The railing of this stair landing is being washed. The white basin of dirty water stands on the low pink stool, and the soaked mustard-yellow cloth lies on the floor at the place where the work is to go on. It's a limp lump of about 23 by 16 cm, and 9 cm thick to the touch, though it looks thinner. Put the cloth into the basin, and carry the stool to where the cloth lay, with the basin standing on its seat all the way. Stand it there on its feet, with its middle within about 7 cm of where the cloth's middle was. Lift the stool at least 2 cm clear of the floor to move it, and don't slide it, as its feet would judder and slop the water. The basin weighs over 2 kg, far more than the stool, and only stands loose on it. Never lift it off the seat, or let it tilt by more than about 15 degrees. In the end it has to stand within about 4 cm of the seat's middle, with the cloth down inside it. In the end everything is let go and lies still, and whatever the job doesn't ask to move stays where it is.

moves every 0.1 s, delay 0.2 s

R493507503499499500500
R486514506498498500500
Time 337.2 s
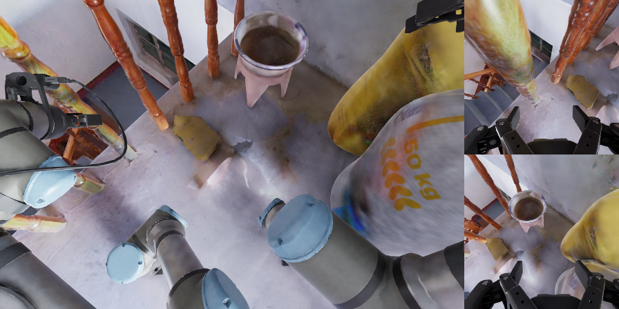C570 R588567334496588548600500507088 L405638324497587549600500506088

R471528512495496499500
R462536515494495498500
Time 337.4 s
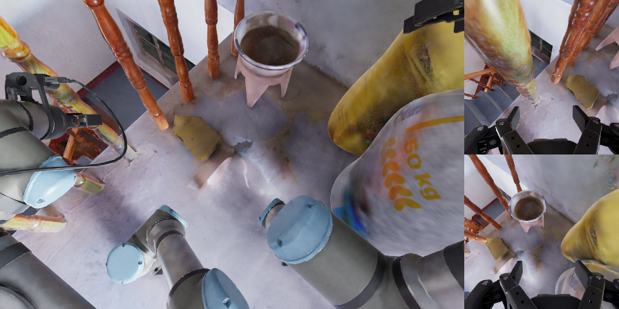C570 R586569335496588547600501508088 L405638324497587549600500506088

R452545520492493498500
R449548521492493498500
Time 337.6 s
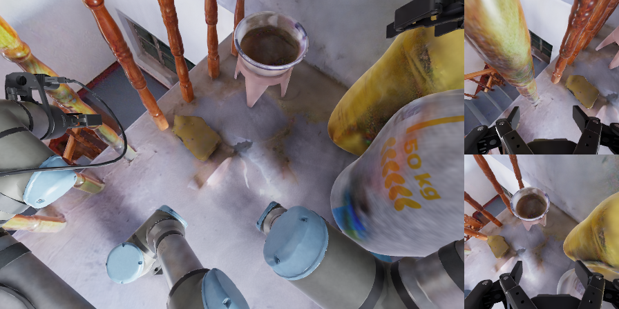C570 R579575338495590543599500511088 L405638324497587549600500506088

R447550521491492498500
R447551520492493498500
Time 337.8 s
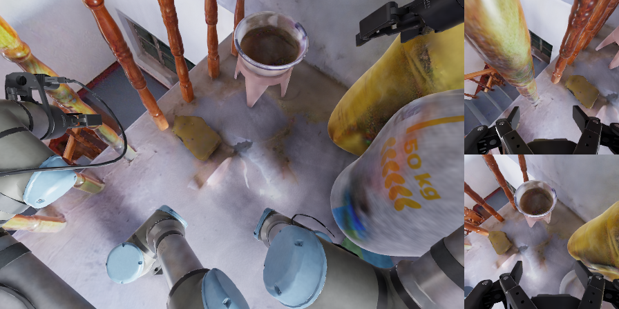C570 R570584342494592538599500516088 L405638324497587549600500506088

R448551519492492498500
R447552518493492498500
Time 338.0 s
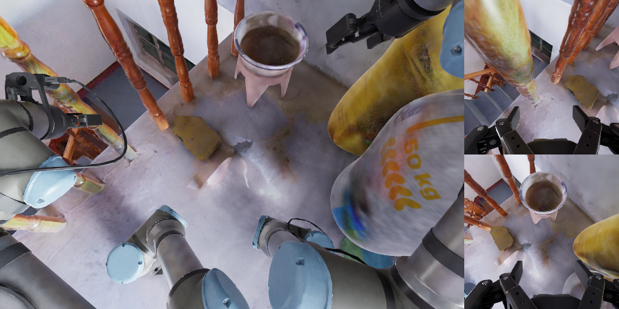C570 R561593346494594532598499521088 L405638324497587549600500506088

R447552515493492498500
R446553513493492498500
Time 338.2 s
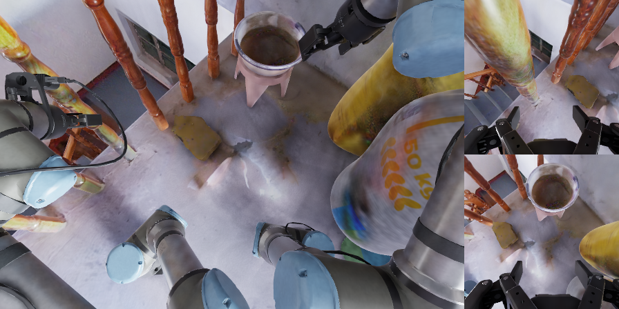C570 R551603349493596527597499526088 L405638324497587549600500506088

R446553511493492497500
R446553511494492497500
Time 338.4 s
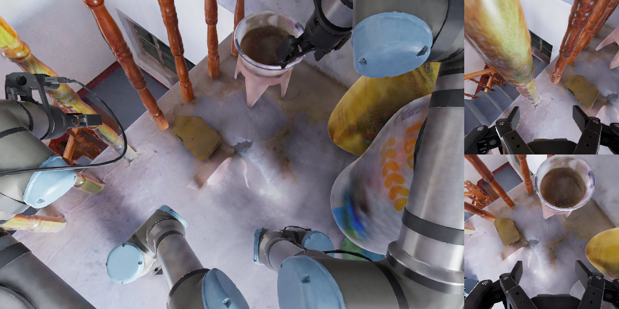C570 R541612352493597523595500530088 L405638324497587549600500506088

R446553509494492497500
R447554508495492498500
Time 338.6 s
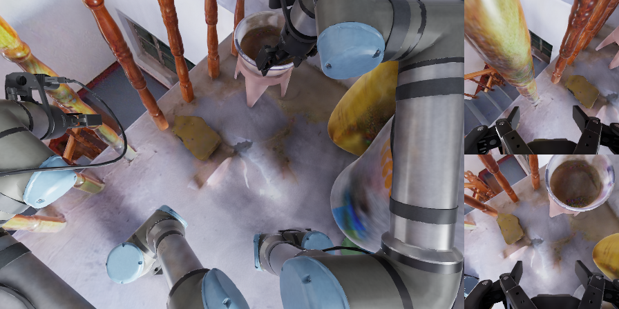C570 R531622354494598518594499535088 L405638324497587549600500506088

R447554506495492498500
R446554505495492497500
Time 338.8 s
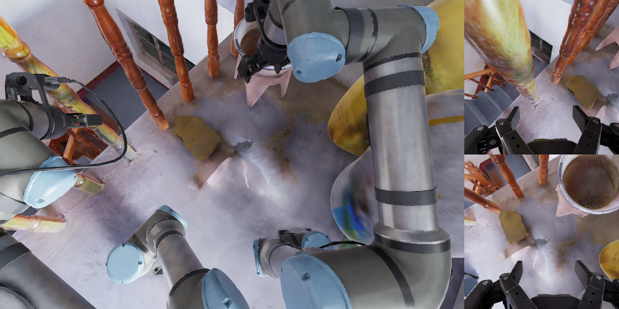C570 R521632356495599515592499540088 L405638324497587549600500506088

R446554504495491497500
R446555503495491497500
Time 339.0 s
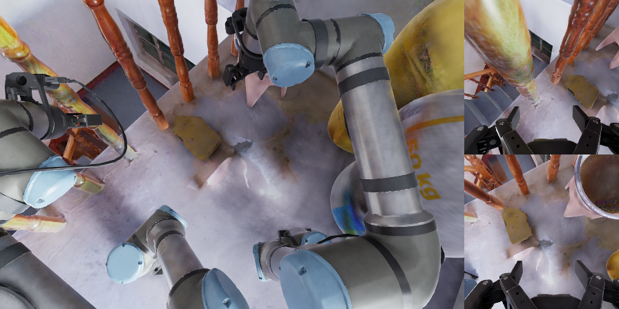C570 R512642357495599511589499545088 L405638324497587549600500506088

R448556503496491498500
R448556503496492498500
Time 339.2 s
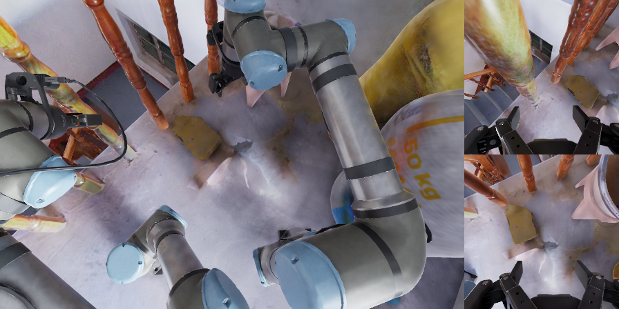C570 R502652358496600508586499550088 L405638324497587549600500506088

R451558503496492498500
R452559502496492498500
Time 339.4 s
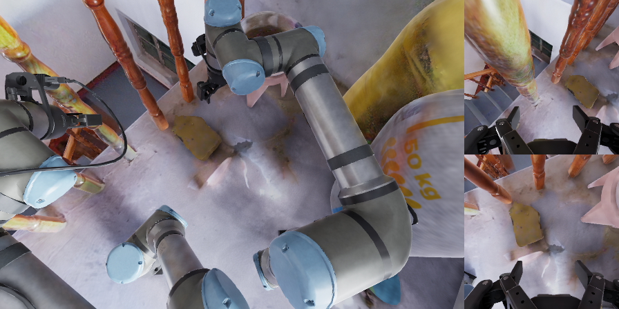C570 R492662359497600505584499555088 L405638324497587549600500506088

R456563502496492498500
R459565501497493498500
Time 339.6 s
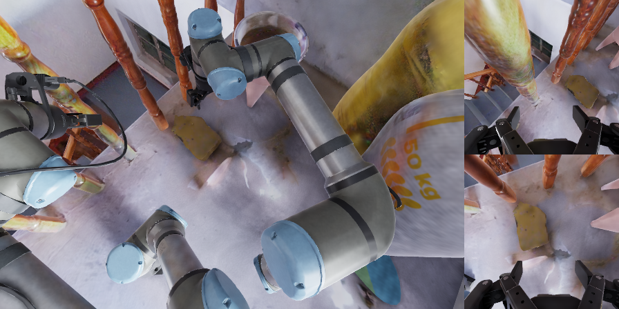C570 R483673359498600502581500559088 L405638324497587549600500506088

R470565500498494499500
R478562499499495499500
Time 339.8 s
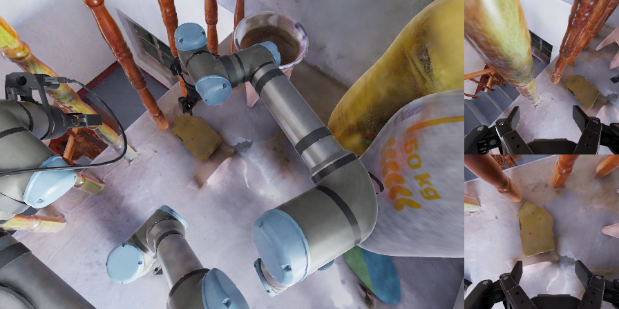C570 R476685360499600500578500563088 L405638324497587549600500506088

R487548499500496500500
R490535499
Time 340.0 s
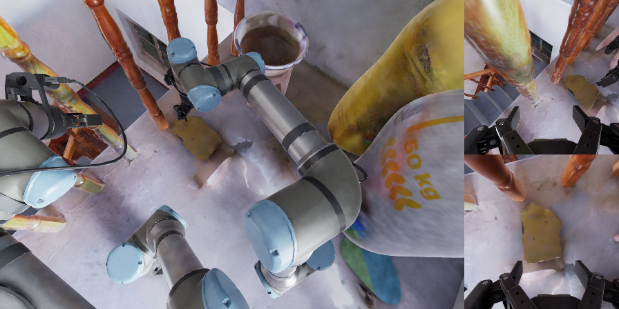C570 R472696360500600500576500565088 L405638324497587549600500506088

R496516499
R498507499
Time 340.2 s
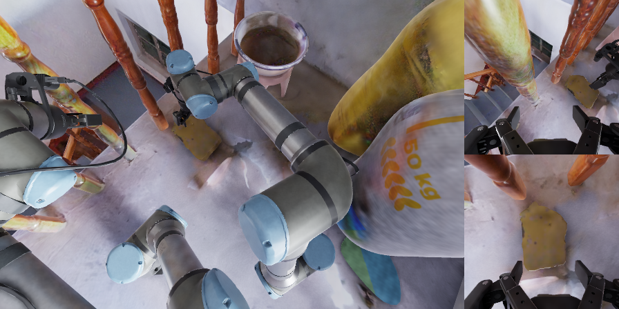C570 R469703360500600500575500567088 L405638324497587549600500506088

hold
hold
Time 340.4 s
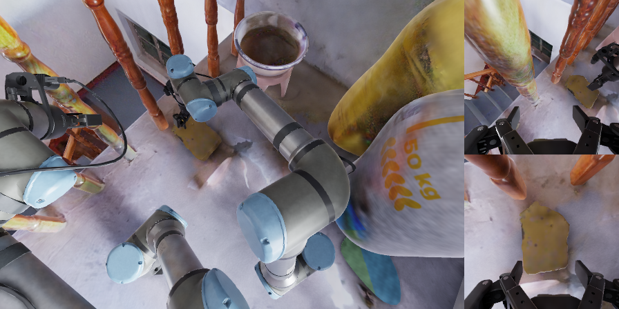C570 R469705360500600500574500567088 L405638324497587549600500506088

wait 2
R499510501500499500469
R498520501500499500469
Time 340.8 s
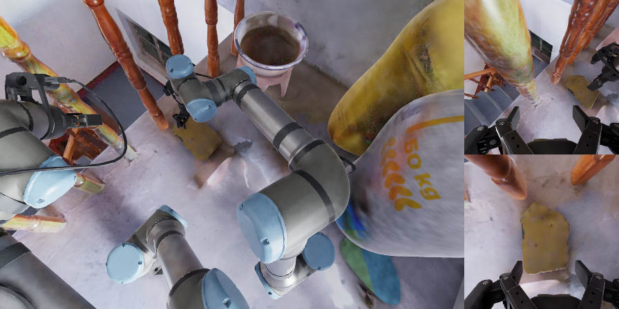C570 R469705360500600500575500567088 L405638324497587549600500506088

R498530501500499500472
R498532500500500500489
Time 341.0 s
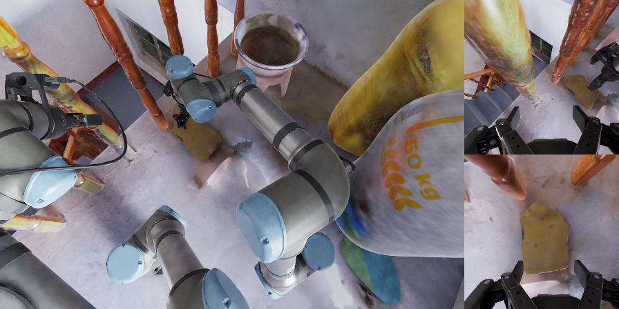C570 R469708360500600500574500567068 L405638324497587549600500506088

R499531500
R499529500
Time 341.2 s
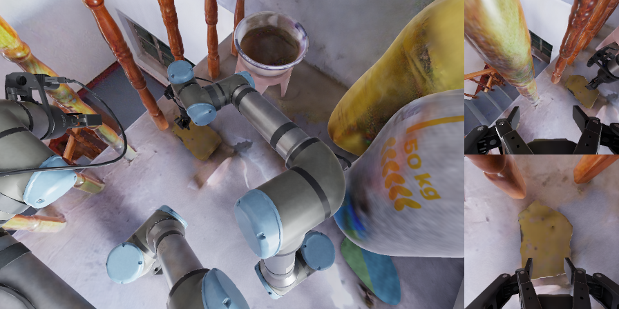C570 R468714360500600500574500567057 L405638324497587549600500506088

R499523500
R499520500
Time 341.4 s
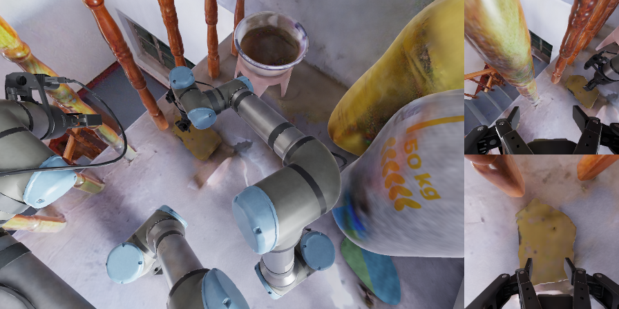C570 R468719360500600500574500567057 L405638324497587549600500506088

R500513500
R500510500
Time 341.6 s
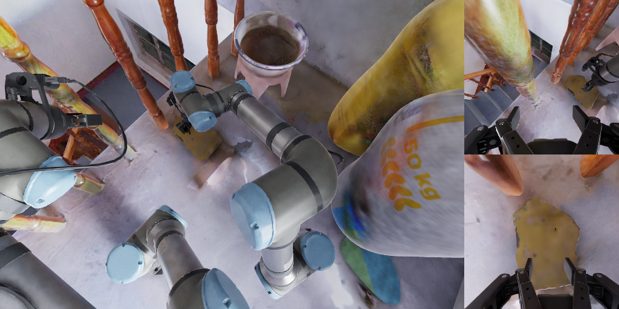C570 R468722360500600500574500567057 L405638324497587549600500506088

R501506499500500500460
R501504499499500500460
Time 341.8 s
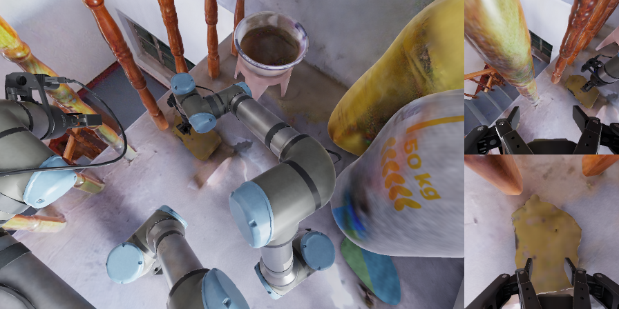C570 R468724360500600500574500567057 L405638324497587549600500506088

R501502499499500499460
R501500499499500499462
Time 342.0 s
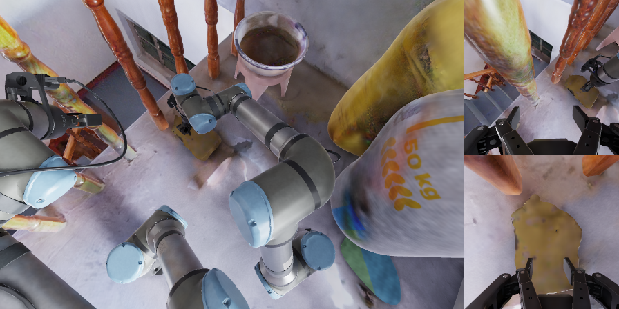C570 R468725360499600501574500567038 L405638324497587549600500506088

R501501500499500500479
R500500499500500500485
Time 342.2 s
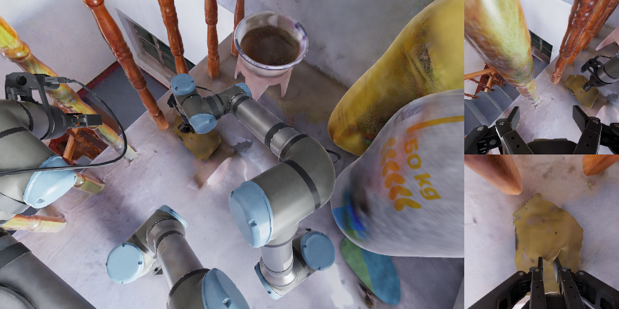C570 R468725360500600500574500567015 L405638324497587549600500506088

R500500499500500500485
R500500499500500500485
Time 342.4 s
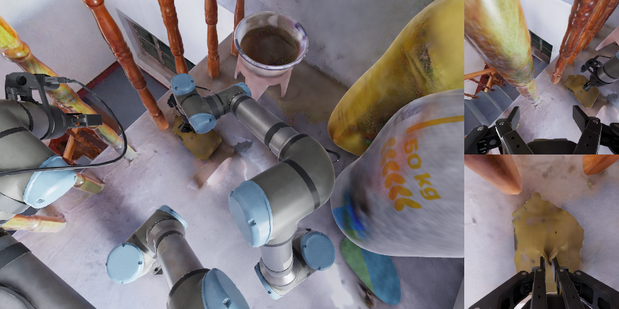C570 R468725360500600500574500567015 L405638324497587549600500506088

hold
hold
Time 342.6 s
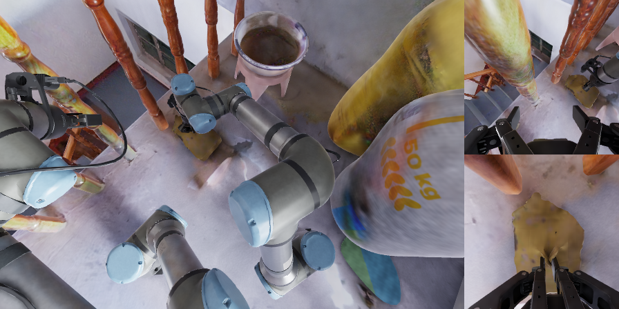C570 R468725360500600500574500567015 L405638324497587549600500506088

hold
hold
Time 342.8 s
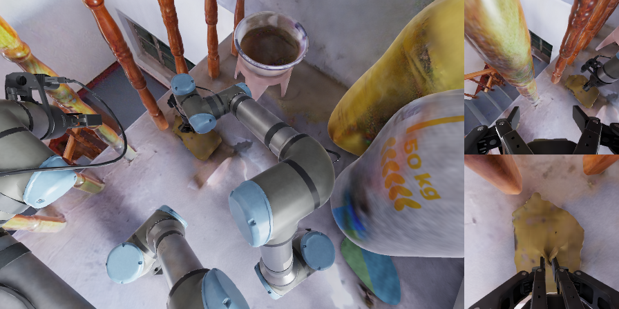C570 R468725360500600500574500567015 L405638324497587549600500506088

hold
hold
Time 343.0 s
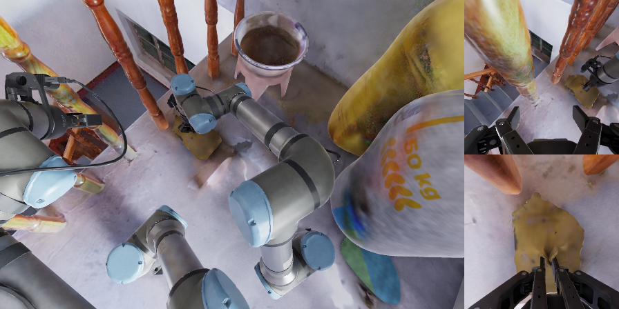C570 R468725360500600500574500567015 L405638324497587549600500506088

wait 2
R502492500
R504485501501501500490
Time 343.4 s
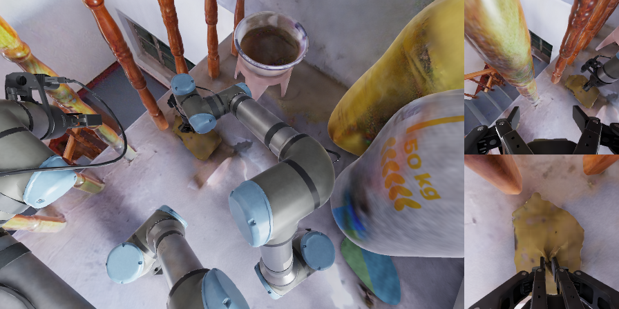C570 R468725360500600500574500567015 L405638324497587549600500506088

R508469503503501500490
R511459505504502501490
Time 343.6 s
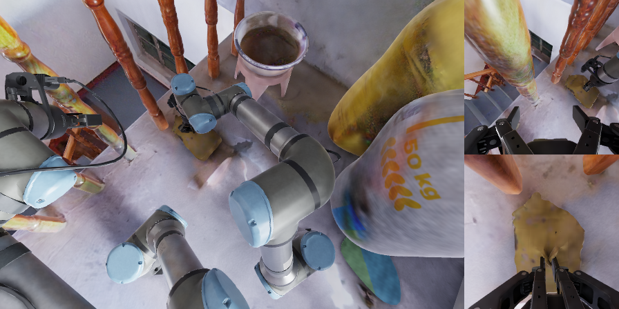C570 R468723360500600500574500567015 L405638324497587549600500506088

R515444506505503502490
R517436507506503502490
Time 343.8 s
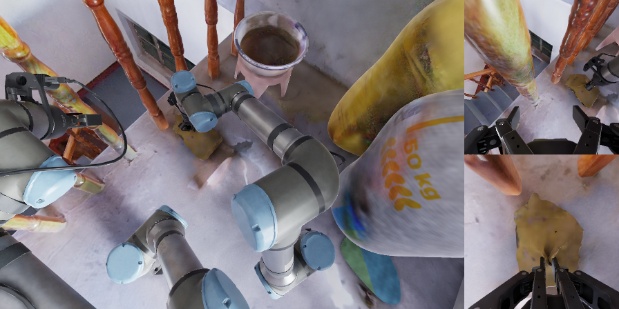C570 R470716360500600502575499566015 L405638324497587549600500506088

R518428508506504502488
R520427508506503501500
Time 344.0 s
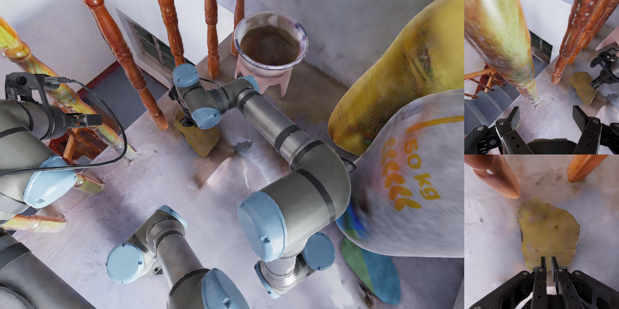C570 R473705361498600505576498565003 L405638324497587549600500506088

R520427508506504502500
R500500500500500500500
